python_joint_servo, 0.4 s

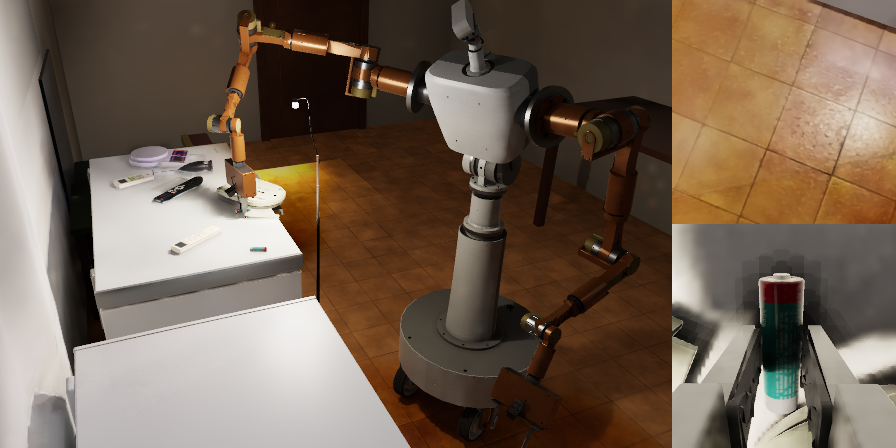R joints 32 27 -40 -89 102 54 49, 623 -543 18, 0 0 -100, -22 -97 0, 13. L joints 73 98 -93 -81 9 44 -17, 527 457 -315, 49 -1 -87, 0 -100 1, 84. Base. Head -53 46. Camera 1600 944 850, -61 -65 -45, -73 69 0
right.servo_j([0.560, 0.469, -0.703, -1.557, 1.779, 0.934, 0.851])
right.gripper.move(0.013)
left.servo_j([1.277, 1.712, -1.630, -1.420, 0.159, 0.775, -0.291])
left.gripper.move(0.084)
base.move(0.000, 0.000, 0.000)
head.move(-0.928, 0.798)

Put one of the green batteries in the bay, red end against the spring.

right.servo_j([0.565, 0.469, -0.706, -1.560, 1.779, 0.940, 0.852])
right.gripper.move(0.003)
head.move(-0.926, 0.798)
